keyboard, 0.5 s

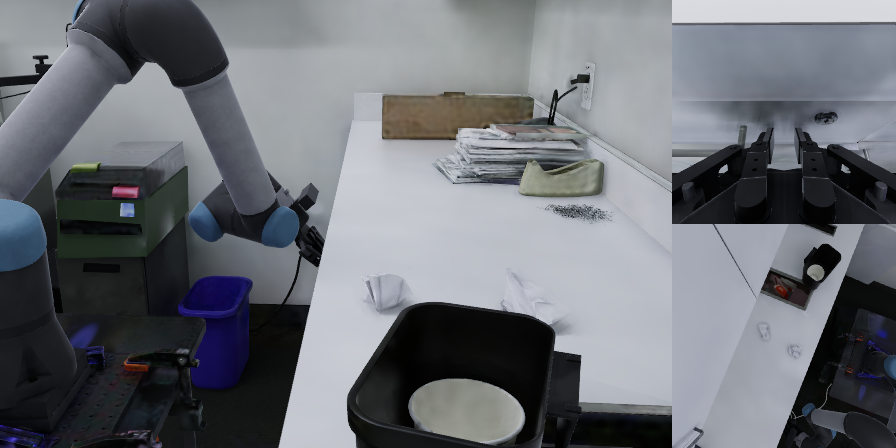R -9 525 1311, 66 75 -4, -6 0 -100, 23. Camera 409, 0 31 95, 100 0 0

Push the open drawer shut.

> a28 r8 s14 k4 q1 j1
